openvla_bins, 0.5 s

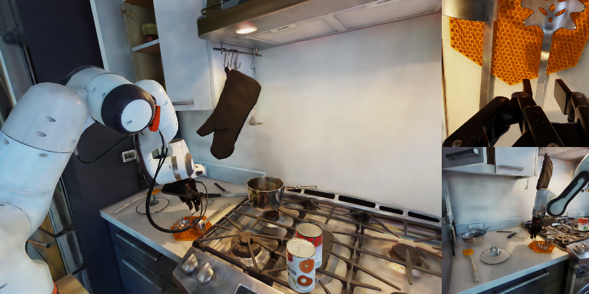R -125 282 1002, 17 89 42, -89 -4 45, 31. Camera 573, -9 -97 -25

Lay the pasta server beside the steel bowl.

128 134 131 128 126 128 91
